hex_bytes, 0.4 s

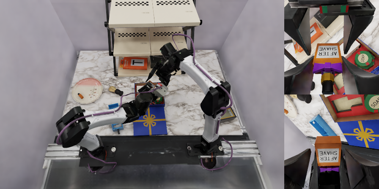R 59 733 503, -51 86 5, 77 48 -42, 63. L 45 733 476, 39 18 90, 76 49 -42, 46. Camera 929, 0 86 51, 100 0 0

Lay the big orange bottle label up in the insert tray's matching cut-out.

7FF805807800800800A22800800800800800800A05
